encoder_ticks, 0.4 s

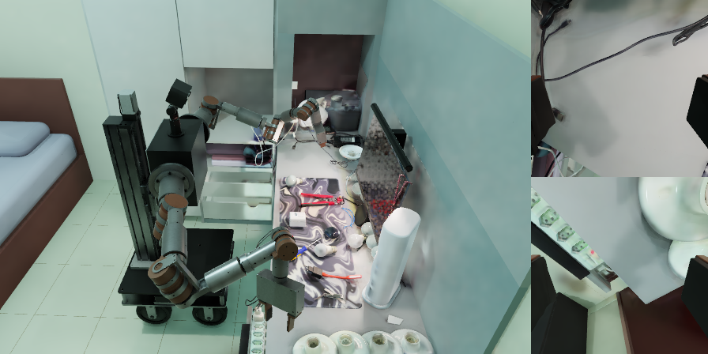R joints -22 0 45 -96 77 117 -43, 514 -724 124, 1 -28 -96, 81 -56 17, 72. L joints -160 -86 133 -73 -20 133 -51, 725 329 173, 23 41 -88, 22 -90 -37, 72. Torso joints 310. Base. Camera 493 -1463 1157, -2 83 -56, 100 3 0
1799,2046,2564,961,2925,3376,1564,72,225,1067,3559,1217,1826,3557,1469,72,310,0,0,2048

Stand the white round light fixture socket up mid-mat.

1799,2046,2564,961,2925,3376,1564,72,226,1067,3558,1217,1826,3557,1469,72,310,18,9,2052
